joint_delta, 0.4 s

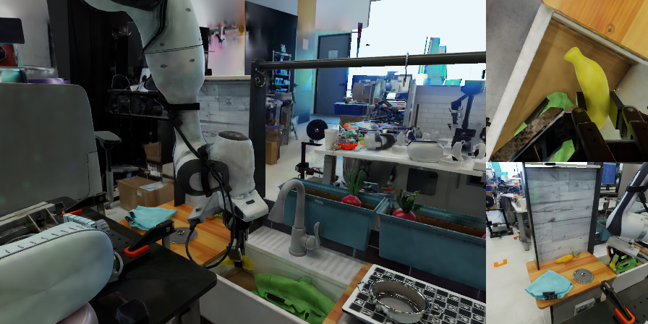R joints -17 60 4 -109 21 176 26, 559 -135 0, 12 6 -99, 87 47 14, 24. Camera 23 -598 459, 74 62 -26, 64 -77 0

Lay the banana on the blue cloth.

R638319440350559471640476
